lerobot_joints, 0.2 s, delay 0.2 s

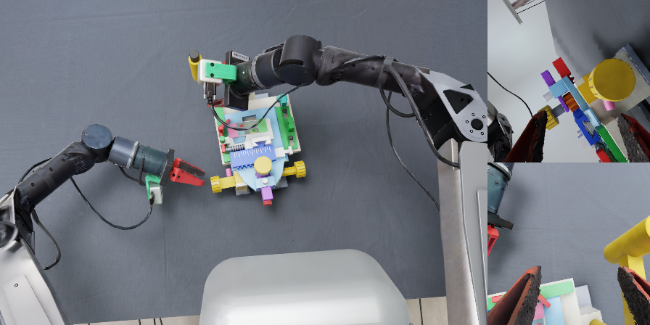R joints 38 166 -96 -1 -46 -18, 544 67 233, 19 66 -73, 98 -13 14, 55. L joints -12 143 -107 -63 65 -130, 397 122 109, -35 -89 -29, 57 4 -82, 55. Camera 169 47 1035, 26 -3 -97, -10 -99 0
{"right_j1.pos": 38.1, "right_j2.pos": 166.0, "right_j3.pos": -95.8, "right_j4.pos": -0.6, "right_j5.pos": -45.8, "right_j6.pos": -17.6, "right_grip.pos": 55, "left_j1.pos": -12.3, "left_j2.pos": 143.2, "left_j3.pos": -106.7, "left_j4.pos": -63.0, "left_j5.pos": 65.3, "left_j6.pos": -130.2, "left_grip.pos": 55}

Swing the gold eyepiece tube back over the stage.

{"right_j1.pos": 37.2, "right_j2.pos": 164.9, "right_j3.pos": -99.2, "right_j4.pos": -4.0, "right_j5.pos": -34.6, "right_j6.pos": -2.5, "right_grip.pos": 56, "left_j1.pos": -12.3, "left_j2.pos": 143.2, "left_j3.pos": -106.7, "left_j4.pos": -63.0, "left_j5.pos": 65.3, "left_j6.pos": -130.2, "left_grip.pos": 56}
